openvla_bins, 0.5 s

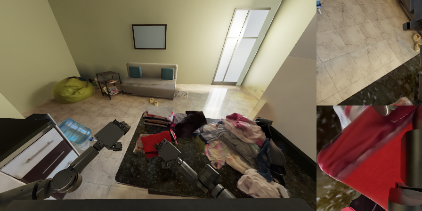R 35 321 709, -5 44 89, 28 87 -41, 0, tips -59 -80 123, -63 -103 127, -33 -85 72, -6 -90 63. L -230 195 618, -11 63 77, 9 -76 64, 44, tips -58 83 128, -63 132 123, -41 159 128, -11 105 33. Base. Camera 718, 0 -83 -56

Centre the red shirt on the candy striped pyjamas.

128 105 111 125 129 127 0 126 120 116 130 132 124 128 117 154 128 128 128 128 128 128 128 128 128 90 128 128 128 128 128 128 128 128 128 128 128 128 128 128 128
